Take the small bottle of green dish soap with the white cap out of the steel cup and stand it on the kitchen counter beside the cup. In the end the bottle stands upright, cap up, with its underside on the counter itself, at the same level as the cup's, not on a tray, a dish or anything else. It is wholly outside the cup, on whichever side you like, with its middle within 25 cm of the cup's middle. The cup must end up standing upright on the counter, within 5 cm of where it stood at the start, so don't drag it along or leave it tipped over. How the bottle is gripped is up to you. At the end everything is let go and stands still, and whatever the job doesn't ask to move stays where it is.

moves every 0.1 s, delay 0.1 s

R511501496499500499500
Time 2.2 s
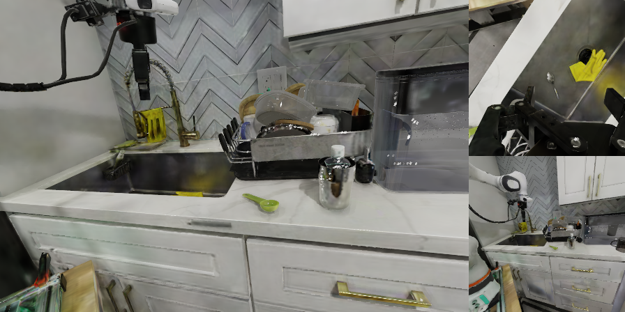C520 R447505384480597516468478592087e380439284

R522502492
R533503489498500498495
R535503488498500498495
R533502489498500498495
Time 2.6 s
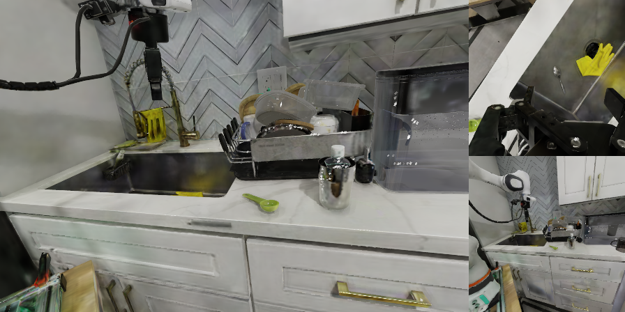C520 R458506380483598514468481593082e383438286

R532501489499500498500
R533502488498500498500
R534502488498500498500
R523501493
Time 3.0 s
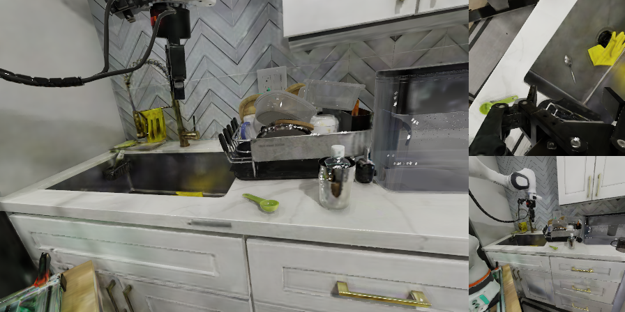C520 R472507375486598512467484593082e388437290

R523501493499500499494
R527502490498500498494
R535503487498500498500
R523502492
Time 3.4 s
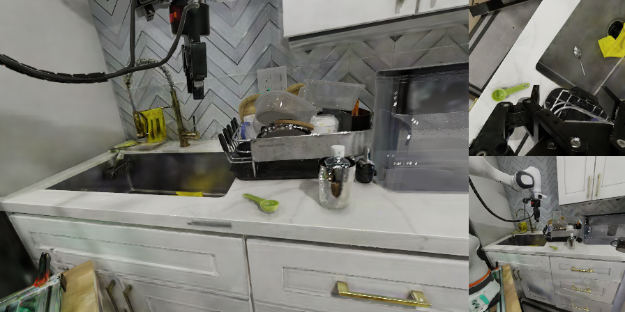C520 R483509371488599510467486594076e394437293

R522500493499500498500
R527500490
R536503487498500498500
R524504492
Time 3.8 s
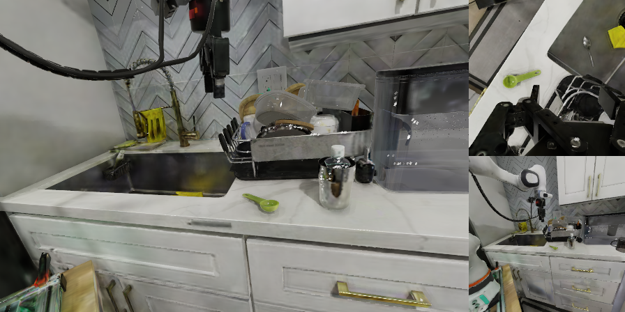C520 R495509366490599509467489594076e399437296

R521501494498500499494
R526499490499500498494
R537502486498500498500
R525503492
